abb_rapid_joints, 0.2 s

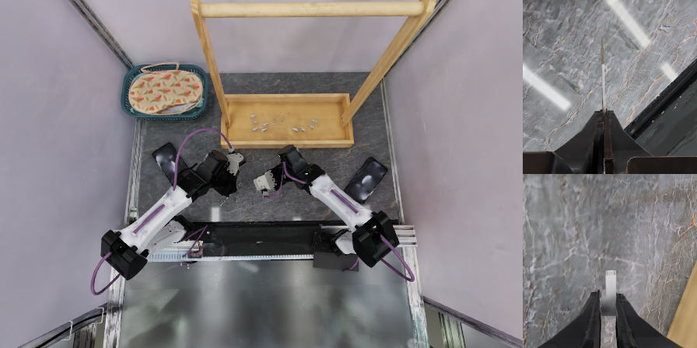R joints 41 93 61 -29 -29 -76, 251 -11 97, 0 66 -75, 81 43 38, 8. L joints -33 67 50 -45 19 -9, 174 120 124, 18 -51 -84, -51 -78 36, 0. Camera 47 10 1004, 21 2 -98, 9 -100 0
T_ROB_R: MoveAbsJ [40.6,92.6,61.0,-28.8,-29.0,-76.0], vmax, fine, tool0;
T_ROB_R: g_MoveTo 8.0;
T_ROB_L: MoveAbsJ [-33.0,67.4,49.5,-44.7,18.9,-9.1], vmax, fine, tool0;
T_ROB_L: g_MoveTo 0.4;

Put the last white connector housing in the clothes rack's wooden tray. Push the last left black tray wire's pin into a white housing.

T_ROB_R: MoveAbsJ [39.2,88.0,53.6,-15.7,-38.6,-98.9], vmax, fine, tool0;
T_ROB_R: g_MoveTo 0.0;
T_ROB_L: MoveAbsJ [-37.6,70.1,52.5,-39.2,16.7,-18.3], vmax, fine, tool0;
T_ROB_L: g_MoveTo 0.0;
